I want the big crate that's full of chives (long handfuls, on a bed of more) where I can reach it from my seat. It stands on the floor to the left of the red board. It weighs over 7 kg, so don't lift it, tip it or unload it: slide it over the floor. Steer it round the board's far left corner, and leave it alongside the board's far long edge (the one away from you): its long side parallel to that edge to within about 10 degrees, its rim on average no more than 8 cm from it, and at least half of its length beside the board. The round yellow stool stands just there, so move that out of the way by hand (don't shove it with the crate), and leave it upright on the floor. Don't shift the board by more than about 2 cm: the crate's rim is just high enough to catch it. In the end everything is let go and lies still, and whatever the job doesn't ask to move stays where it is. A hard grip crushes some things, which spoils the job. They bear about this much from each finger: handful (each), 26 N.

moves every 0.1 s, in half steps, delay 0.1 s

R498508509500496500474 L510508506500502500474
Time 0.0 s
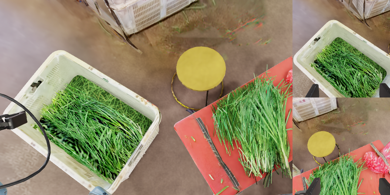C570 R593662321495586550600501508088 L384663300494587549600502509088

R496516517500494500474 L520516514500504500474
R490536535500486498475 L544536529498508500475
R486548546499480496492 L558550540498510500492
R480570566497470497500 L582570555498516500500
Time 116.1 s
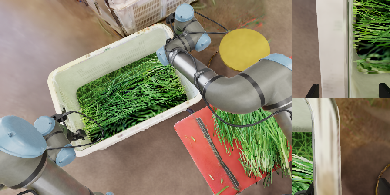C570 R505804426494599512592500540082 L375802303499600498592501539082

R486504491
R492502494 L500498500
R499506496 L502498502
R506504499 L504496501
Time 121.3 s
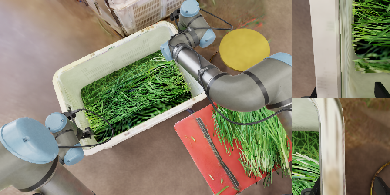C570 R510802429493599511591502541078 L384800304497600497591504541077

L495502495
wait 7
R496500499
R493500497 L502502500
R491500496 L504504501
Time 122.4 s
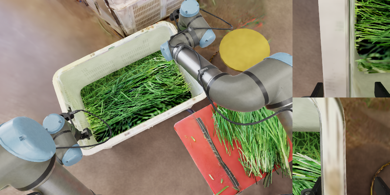C570 R510802429493599512591502541078 L383801303497600497591504541077

R493500495 L504504501
R498498498 L503500503
R505498503 L503498503
R510496506 L503496503
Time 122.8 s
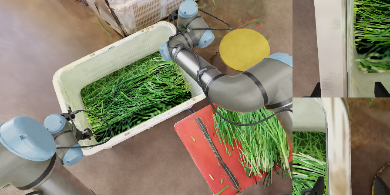C570 R509802428493599512591502541078 L384801303498600496591504541077

R514496507 L503494505
R516496507 L506494507
R516494509 L508494508
R518494508 L512496508
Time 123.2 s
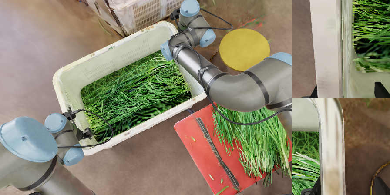C570 R511801429493599512591502541078 L385801304498600496591504541077

R516496509 L512496509
R521496512 L514496509
R525496513 L517496512504500499500
R525496513 L518494514
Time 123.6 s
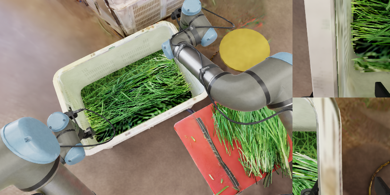C570 R512801430492599511591502542078 L386801304497600495591504541077

R530496516 L528492522
R535496517 L528492522
R539494520 L523494521
R546494520 L535490527
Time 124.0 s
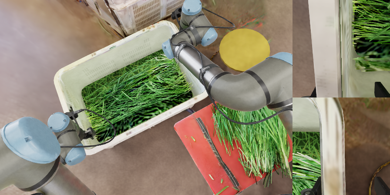C570 R513801430492599511591502542078 L389801305497600496591504541077

R539494520 L528492522
R544494521 L528492524
R500500500500500500500 L500500500500500500500
R500500500 L500500500
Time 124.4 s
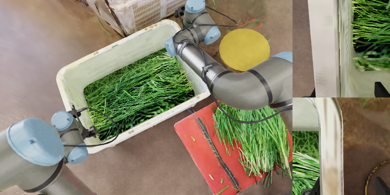C570 R515801432492599511591502542078 L391801305497600496591505541077

L484500493
L487500497
L493500497
hold
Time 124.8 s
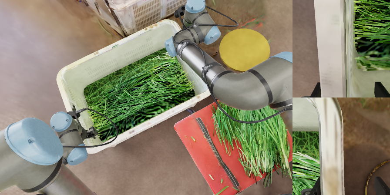C570 R516800432492599511591502542078 L390801304497600496591504541077

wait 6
R493502497
R488504494
R493504497 L502500500
R502502502 L502498502
R512500506 L504498501
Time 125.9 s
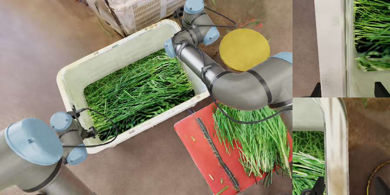C570 R514801431492599511591503542078 L390801305497600496591504541077

R516498507 L507496503
R518498508 L507496505
R516496509 L509494504
R517496511 L512496506
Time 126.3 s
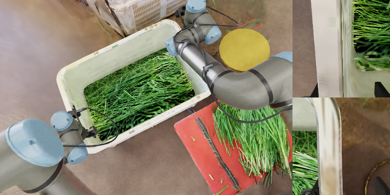C570 R516800432492599511591503542078 L391800305497600496591504541077

R523496511 L516496507
R526496515 L516498509
R537494520 L519498510502500500500
R539494520 L529496512
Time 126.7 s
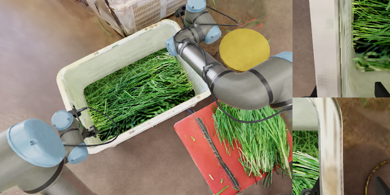C570 R516801431492599510590503543078 L391800305497600496591505542077

R500500500500500500500 L500500500
R500500500 L500500500500500500500
R489498496 L506500501
R491498498 L508500498
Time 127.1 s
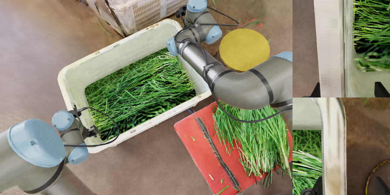C570 R517801431491599509590504543078 L392800306497600496591505542077

R491498498
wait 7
L494500501
L489502505
L485502507
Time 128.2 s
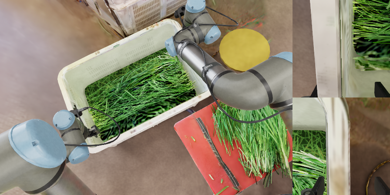C570 R515801431492599510590503543078 L392800306497600496591505542077

L487502507
R502500502502502500500 L495502503502500498500
R505500503 L500502502
R507498505504502499500 L506500501505500497500
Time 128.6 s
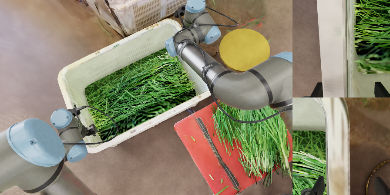C570 R516801431492599511591503542078 L390800307497600497591504542077

R509496504 L507498503505500497500
R514496507503500497500 L509496502505498497500
R516496507503500497500 L509496504503498497500
R518498508 L513498505
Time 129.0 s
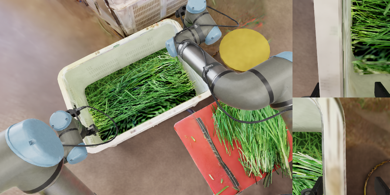C570 R517800432493599513591501542078 L392799308499600499591501543077

R518498508 L518498506
R521498510 L518498506
R525498511 L520498508
R527500512 L519498512
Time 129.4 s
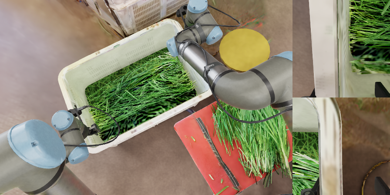C570 R518800433493599513590501543078 L393799308499600499590501543077

R530500514 L524498513
R532498515 L530498516
R527500512 L521498512
R535498517 L528498516
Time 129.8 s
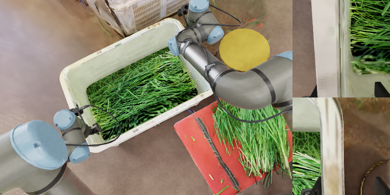C570 R520799433493599513590501543078 L396799309499600499590502543077

R535498519 L524496517
R541496519 L529496518
R500500500500500500500 L500500500500500500500
L500500500
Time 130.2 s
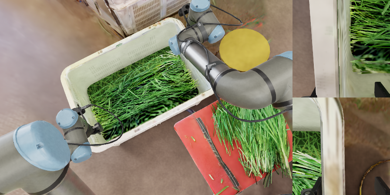C570 R520800433492599512590502543078 L397799309498600498590502543077

R503498503 L492498500
L496500501
hold
hold
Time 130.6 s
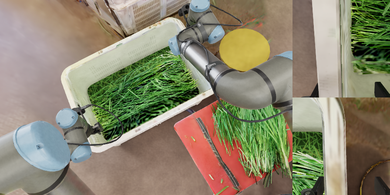C570 R520800433493599513591501542077 L397799309498600498590502543077

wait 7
R498502498 L496502499
R495502497 L493502497
R493502495 L491504496
R491502496 L493504495
R496500499500498500500 L498502498
R500498502
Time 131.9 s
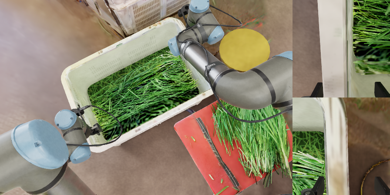C570 R520800433493599513591501542077 L396800308498600498590502543077

R505496505 L505496503502500500500
R508496506500498498500 L507494505504500499500
R512496506 L510494506
R513496505 L510494506502498498500
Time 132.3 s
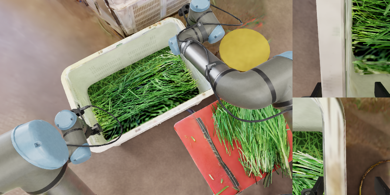C570 R521799434493599513590501543077 L396799308499600499590501543077

R516500507 L512494508
R516500507 L514494509
R519500510 L517496511
R523498511 L519496510
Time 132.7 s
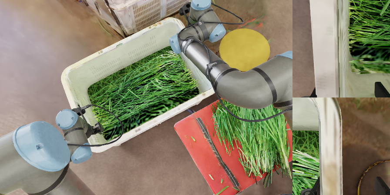C570 R522799434493599512590501544078 L399799309500600499590501544078

R525498513 L520496514
R525500513 L517496512
R531496518 L525494519
R534498515 L523492521
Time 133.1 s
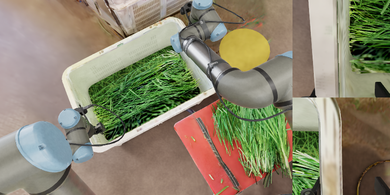C570 R522799435492599512590502544078 L400799308499600498590501544077

R546494522 L528492522
R542492521 L525488529506502499500
R545490525 L531490528506502499500
R545490525 L525490527506500499500
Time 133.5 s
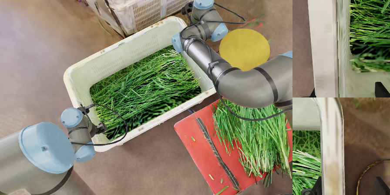C570 R525800435492599511590502544078 L402799309499600497590502544077

R540490524 L534488531506500499500
R543488527 L522490524
R540490524503500497500 L533490527
R500500500500500500500 L500500500500500500500
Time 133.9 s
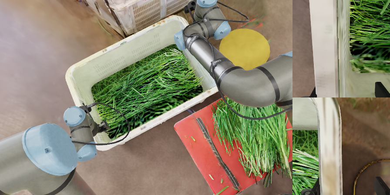C570 R527800436492599511590502544078 L404799310499600498590502544077

R500500500 L500500500
R501498504 L484500493
L488500494
L495500495
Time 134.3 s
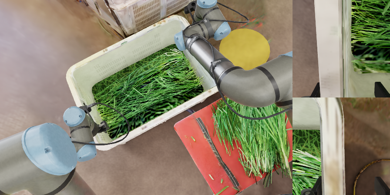C570 R527800436492599511590502544077 L404799310499600498590502544077

hold
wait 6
R498500498 L498500500
R495500497
R493500495
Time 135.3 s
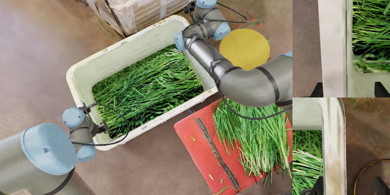C570 R527800436492599511590502544077 L404799309499600498590502544077

R493500495 L496500501
R498498498 L498500502
R504496501502498498500 L501500504502500500500
R509494504 L505498503
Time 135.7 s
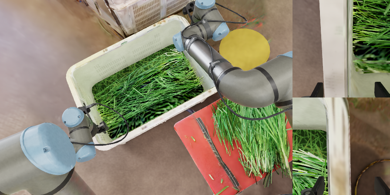C570 R526800435492599511590502544077 L403799310499600498590502544077

R512492506 L507496503
R512492508 L511496504502500498500
R516492509502500500500 L513496505
R516494509 L514496507
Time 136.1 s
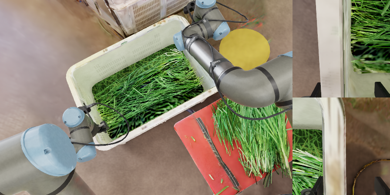C570 R527800436493599512589501545077 L405798310500600499590501544077

R518496508 L516498507
R521496510 L516498509
R525496513 L519498510
R525498513 L520496514
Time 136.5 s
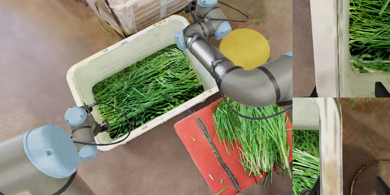C570 R529799437493599512589501546078 L406798310499600499590501545077

R530496514 L526496517
R527498512 L522496515
R532496515 L531496520
R539492518 L520496516
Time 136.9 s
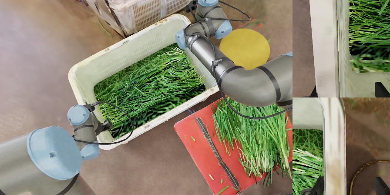C570 R529799437493599512589501546078 L409798311499600498589501545077

R544492521 L528494522
R534494515 L525494519504500499500
R500500500500500500500 L500500500500500500500
R500500500 L500500500
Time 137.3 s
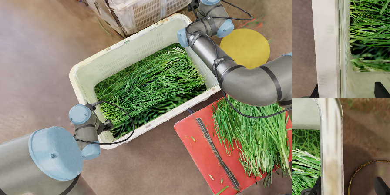C570 R531799438492599511589502546077 L410798311499600498589502545077

R507498503 L496500499
R505498503
R502498502
hold
